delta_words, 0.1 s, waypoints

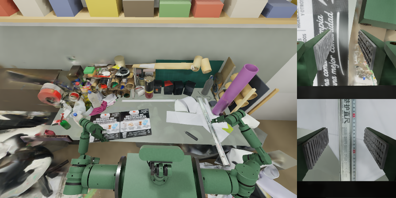R 607 1076 574, -2 95 32, 100 0 7, 54. L -380 1144 450, 25 97 4, 13 0 -99, 40. Camera 1190, -1 79 62, 100 1 0

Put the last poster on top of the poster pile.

R right 0 tipaway 0 open 2 L down 19 tipaway 0 open 1
